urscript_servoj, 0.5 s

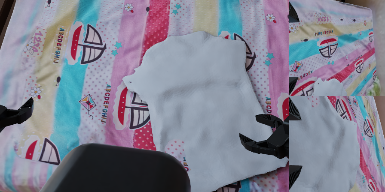R joints 15 -28 -16 -96 -2 13 65, 394 -326 126, 51 65 -57, 76 -64 -5, 81. L joints 23 15 31 -153 4 70 -41, 376 338 291, 80 -21 -56, -27 -96 -2, 94. Camera 48 -34 1083, 40 4 -91, 9 -100 0
servoj([0.2554, -0.4945, -0.2743, -1.6826, -0.0321, 0.2327, 1.1349]) # right
rq_move(37) # right
servoj([0.4031, 0.2648, 0.5377, -2.6655, 0.0638, 1.2201, -0.7083]) # left
rq_move(0) # left

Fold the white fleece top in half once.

servoj([0.2607, -0.6200, -0.2005, -1.5391, 0.0214, -0.1141, 1.2819]) # right
rq_move(66) # right
